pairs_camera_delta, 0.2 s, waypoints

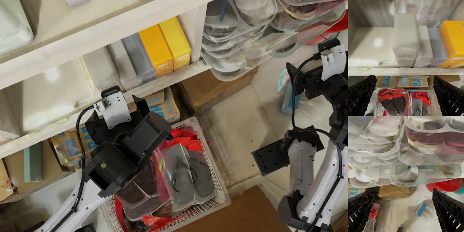R 318 -134 942, -33 -67 67, 92 -39 7, 94. L -136 -19 915, -28 -58 76, 92 -38 6, 94. Camera 1558, 0 -16 -99

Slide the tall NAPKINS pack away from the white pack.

L: position x=+2 y=-3 z=-6 rotation rx=+0.2 ry=-1.7 rz=-1.0
